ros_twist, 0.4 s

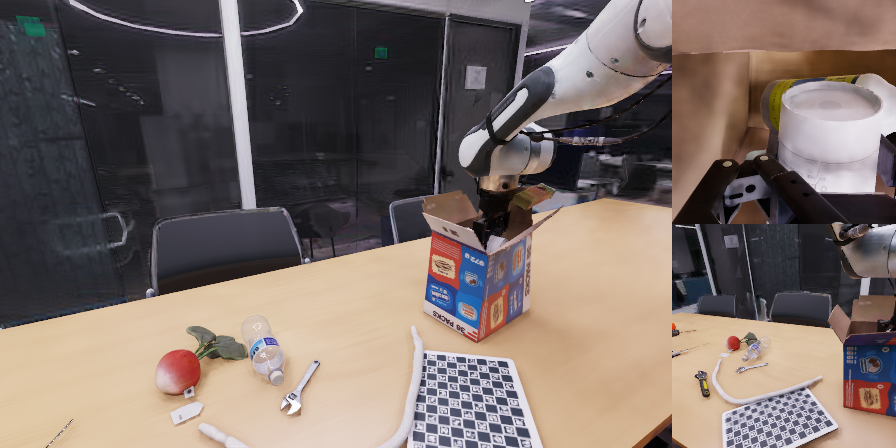R 647 -241 171, 4 -4 -100, -27 96 -5, 69. Camera 69 437 500, 88 -38 -30, -40 -92 -2

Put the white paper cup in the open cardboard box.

twist: {linear: {x: 0.000, y: 0.001, z: -0.026}, angular: {x: 0.00, y: -0.01, z: 0.00}}
gripper: {position: 0.069}
